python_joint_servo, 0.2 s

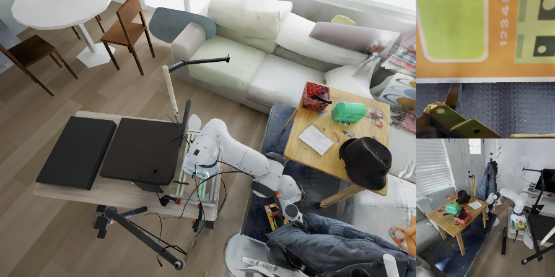R joints -22 84 10 -81 41 178 -83, 602 -170 2, 27 10 -96, -35 94 0, 87. Camera 68 -441 1499, -7 47 -88, 99 15 0
arm.servo_j([-0.388, 1.467, 0.173, -1.417, 0.719, 3.109, -1.448])
arm.gripper.move(0.087)

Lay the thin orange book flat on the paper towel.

arm.servo_j([-0.384, 1.463, 0.173, -1.423, 0.743, 3.118, -1.415])
